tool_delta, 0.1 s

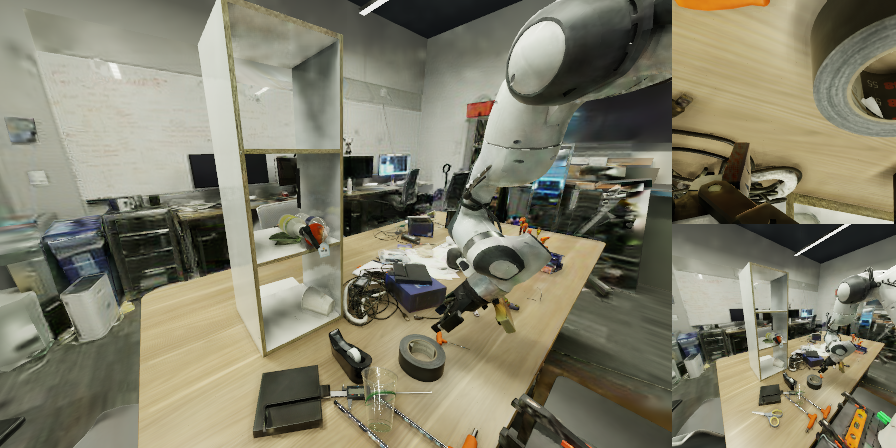R 296 486 605, -48 83 29, -48 2 -87, 80. Camera 601, 0 28 96, 100 1 0

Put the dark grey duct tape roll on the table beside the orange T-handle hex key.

R501511487498500501501
